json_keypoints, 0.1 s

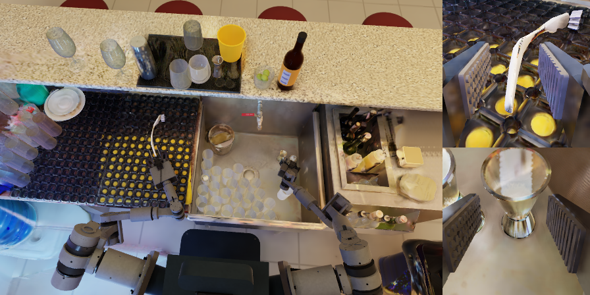R 602 -388 79, 66 -28 -70, -41 -91 -2, 49. L 482 338 422, 83 48 -29, 50 -87 1, 35. Camera 20 -3 1602, 39 2 -92, 7 -100 1
{"right": {"points": [522.4, -354.9, 162.6, 615.7, -357.1, 79.6, 587.6, -419.8, 78.2]}, "left": {"points": [382.1, 280.6, 456.5, 495.5, 314.0, 421.8, 467.9, 361.8, 421.4]}}

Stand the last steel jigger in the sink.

{"right": {"points": [523.2, -343.5, 170.5, 613.9, -345.8, 84.6, 582.6, -408.3, 81.7]}, "left": {"points": [382.1, 280.5, 456.5, 495.5, 313.6, 421.8, 467.7, 361.8, 421.4]}}
